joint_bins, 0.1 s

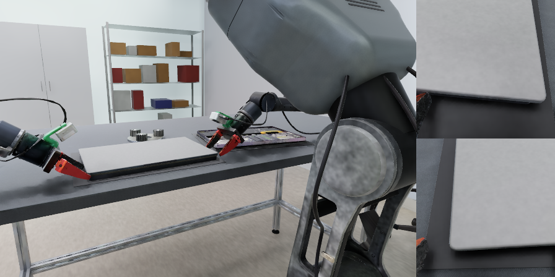R joints -12 146 -49 -60 -44 11, 192 29 25, 1 78 -62, 100 -6 -6, 94. L joints 14 97 -86 -66 49 130, 195 410 20, 0 -82 -58, -100 -5 7, 93. Camera -509 451 254, 85 -48 -23, -49 -87 0

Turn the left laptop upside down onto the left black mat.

128 129 128 128 128 128 255 128 128 128 128 128 128 255
